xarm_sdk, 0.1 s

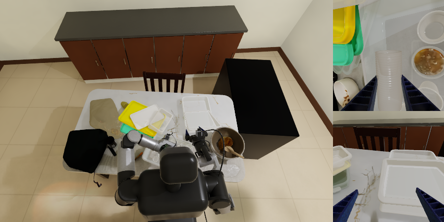R 438 -210 173, 96 16 -25, 16 -99 -2, 103. L 345 85 71, 45 32 -84, -40 -77 -50, 42. Camera -88 31 1330, 52 -4 -85, -7 -100 0
right.set_servo_cartesian([438.4, -210.4, 173.0, -174.9, -75.6, 4.2])
right.set_gripper_position(850)
left.set_servo_cartesian([344.8, 85.3, 70.7, -149.1, -12.5, -34.6])
left.set_gripper_position(343)

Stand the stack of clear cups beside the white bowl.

left.set_servo_cartesian([347.9, 85.1, 87.1, -148.7, -13.0, -34.9])
left.set_gripper_position(268)
